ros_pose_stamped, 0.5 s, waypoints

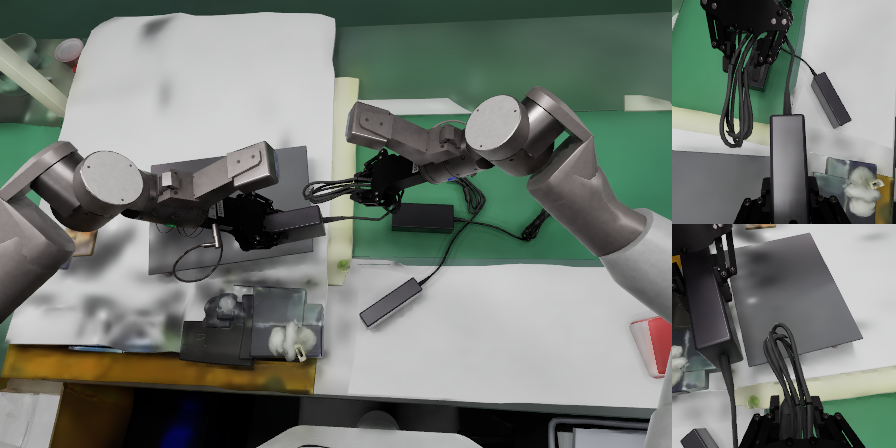R 437 32 235, 9 70 -71, 99 -12 1, 29. L 360 156 257, 13 -55 -82, -98 -21 -1, 32. Camera 148 -1 832, 35 11 -93, 4 -99 -10
right_pose: {position: {x: 0.4371, y: 0.0320, z: 0.2346}, orientation: {x: -0.690, y: -0.615, z: -0.288, w: 0.251}}
right_gripper: {position: 0.0288}
left_pose: {position: {x: 0.3596, y: 0.1563, z: 0.2570}, orientation: {x: 0.744, y: -0.599, z: 0.233, w: 0.183}}
left_gripper: {position: 0.0320}

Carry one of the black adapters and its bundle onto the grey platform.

right_pose: {position: {x: 0.4367, y: 0.0600, z: 0.2214}, orientation: {x: -0.692, y: -0.614, z: -0.286, w: 0.252}}
right_gripper: {position: 0.0000}
left_pose: {position: {x: 0.3616, y: 0.1855, z: 0.2442}, orientation: {x: 0.743, y: -0.598, z: 0.232, w: 0.189}}
left_gripper: {position: 0.0000}
